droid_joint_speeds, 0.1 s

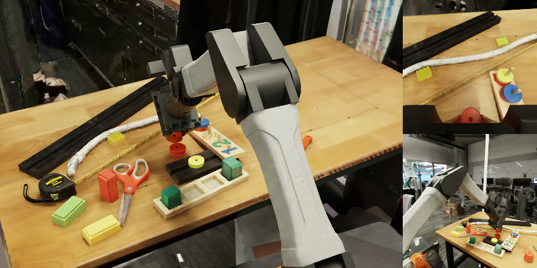R joints 4 137 98 -6 0 0, 581 36 53, 71 4 -71, 7 -100 1, 33. Camera -289 263 669, 78 -26 -57, -32 -95 0

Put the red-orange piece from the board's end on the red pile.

[-0.02, 0.02, -0.14, 0.00, -0.07, -0.07, 0.62]
